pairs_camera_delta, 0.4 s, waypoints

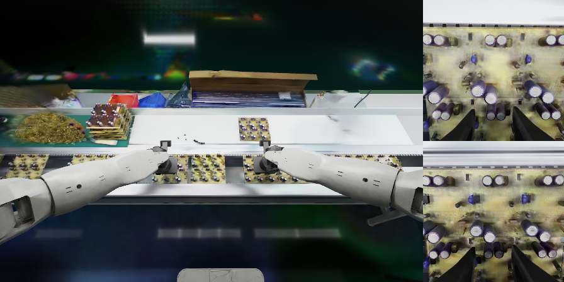R 220 120 918, 0 30 95, 100 0 -1, 36. L -187 121 915, 0 30 96, 100 -1 1, 36. Base. Head 0 58. Camera 861, 0 -54 -84

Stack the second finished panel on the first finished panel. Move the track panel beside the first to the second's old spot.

R: position x=+0 y=+3 z=+6 rotation rx=+0.3 ry=-0.1 rz=+0.3 grip=+2 | L: position x=+1 y=+4 z=+5 rotation rx=+0.3 ry=+0.0 rz=-0.1 grip=+1 | base forward=+0 left=+0 turn_left=+0.0
